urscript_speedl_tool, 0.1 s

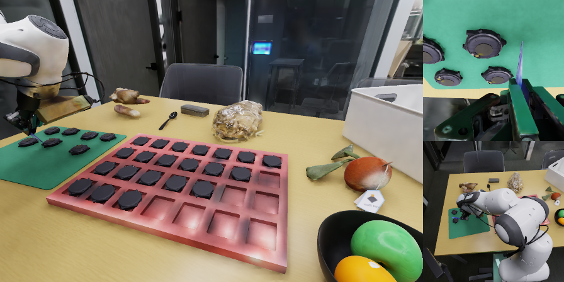R -554 257 573, -59 79 17, -30 -2 -95, 7. Camera 330, -1 47 88, 100 2 0

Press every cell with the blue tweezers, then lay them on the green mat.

speedl(in_tool([0.066, 0.068, -0.016, 0.02, 0.38, -0.01]), a=5)
rq_move(255)
